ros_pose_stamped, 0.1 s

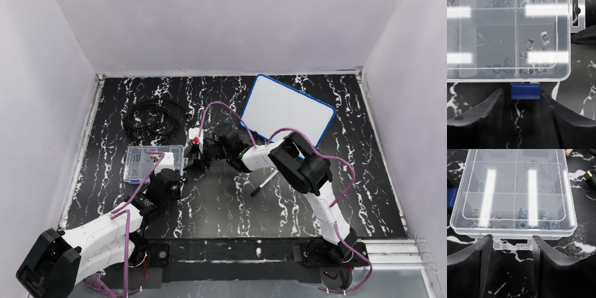R 308 165 43, -2 97 -25, 100 2 -1, 42. L 223 220 32, 78 3 -63, 1 -100 -3, 38. Camera -182 29 957, 51 0 -86, 0 -100 -1
right_pose: {position: {x: 0.3077, y: 0.1650, z: 0.0433}, orientation: {x: -0.556, y: -0.561, z: -0.427, w: 0.439}}
right_gripper: {position: 0.0417}
left_pose: {position: {x: 0.2229, y: 0.2205, z: 0.0320}, orientation: {x: -0.903, y: 0.000, z: -0.430, w: 0.017}}
left_gripper: {position: 0.0384}

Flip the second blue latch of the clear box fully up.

right_pose: {position: {x: 0.3077, y: 0.1649, z: 0.0432}, orientation: {x: -0.556, y: -0.562, z: -0.427, w: 0.439}}
right_gripper: {position: 0.0302}
left_pose: {position: {x: 0.2281, y: 0.2157, z: 0.0392}, orientation: {x: -0.899, y: 0.002, z: -0.437, w: 0.008}}
